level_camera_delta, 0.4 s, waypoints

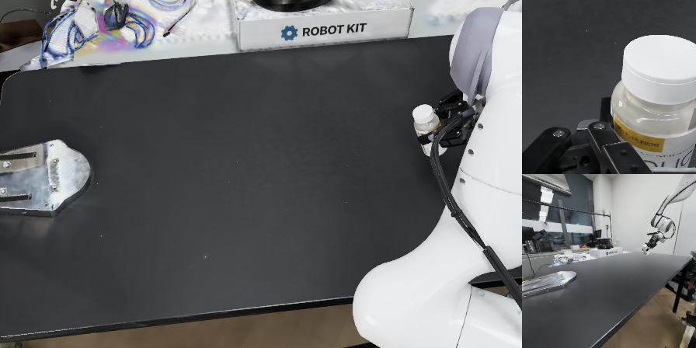R 331 1066 975, -71 68 15, 22 1 98, 50. Camera 1156, 0 78 63, 100 0 0

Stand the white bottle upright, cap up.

R503516517512504543461
